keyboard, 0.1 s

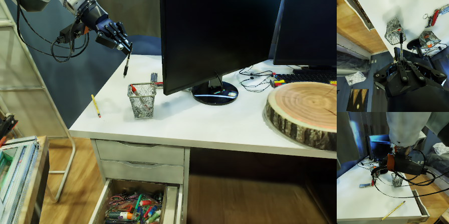R -136 243 713, 70 69 -20, 35 -8 93, 14. Camera 492, -1 57 82, 100 1 0

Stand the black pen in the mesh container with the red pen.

> d4 r1 s3 k1 q1 l1 x14
